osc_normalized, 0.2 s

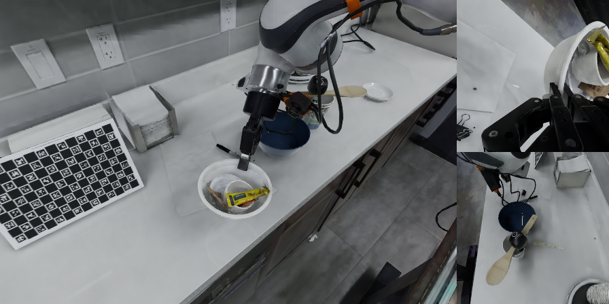R 514 359 138, -35 63 -70, -36 60 72, 9. Camera 256 618 570, 53 -43 -73, -63 -78 1

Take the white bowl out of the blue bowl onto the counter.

[0.000, 0.081, -0.083, -0.004, 0.004, 0.092, 0.80]
